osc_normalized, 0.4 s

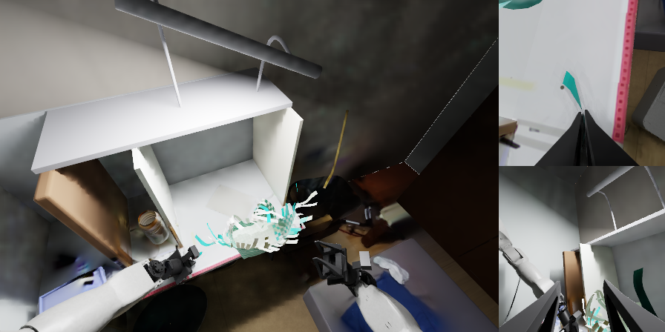R 399 -139 314, 28 74 62, 96 -27 -11, 49. L 473 289 17, 41 -42 -81, -83 -54 -14, 4. Base. Camera 155 61 958, 67 -1 -74, -2 -100 0

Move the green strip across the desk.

[0.000, 0.000, 0.000, 0.000, 0.000, 0.000, -0.10, 0.037, 0.052, 0.010, 0.021, -0.005, 0.211, 1.00, 0.000, 0.000, 0.000]
